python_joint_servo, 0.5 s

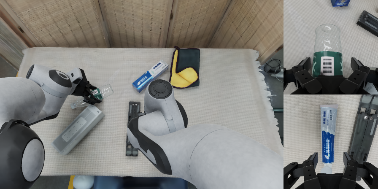R joints 27 8 -4 -142 3 151 148, 443 -66 94, 1 2 -100, -11 99 2, 53. L joints 0 32 6 -116 -56 132 66, 585 218 41, 7 -56 -83, -88 -42 22, 85. Camera 235 -25 864, 39 1 -92, 0 -100 -1
right.servo_j([0.468, 0.147, -0.072, -2.482, 0.052, 2.641, 2.592])
right.gripper.move(0.053)
left.servo_j([0.006, 0.561, 0.108, -2.016, -0.972, 2.310, 1.150])
left.gripper.move(0.085)

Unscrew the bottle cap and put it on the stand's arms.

right.servo_j([0.474, 0.095, -0.081, -2.503, 0.013, 2.592, 2.620])
left.servo_j([0.000, 0.587, 0.110, -1.992, -0.975, 2.320, 1.149])
left.gripper.move(0.040)
